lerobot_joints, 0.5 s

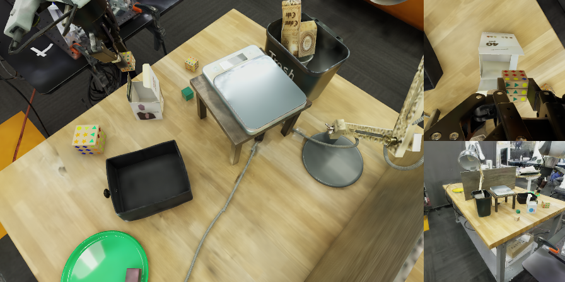R joints -8 -4 -12 -151 21 150 -87, 425 -126 188, 13 15 -98, -73 68 1, 29. Camera 852 -312 618, -30 34 -89, 75 66 0
{"j1.pos": -7.7, "j2.pos": -3.7, "j3.pos": -12.2, "j4.pos": -150.7, "j5.pos": 21.5, "j6.pos": 149.6, "j7.pos": -86.5, "grip.pos": 33}

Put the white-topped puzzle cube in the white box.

{"j1.pos": -5.7, "j2.pos": 8.4, "j3.pos": -9.8, "j4.pos": -148.2, "j5.pos": 35.8, "j6.pos": 158.8, "j7.pos": -96.3, "grip.pos": 0}
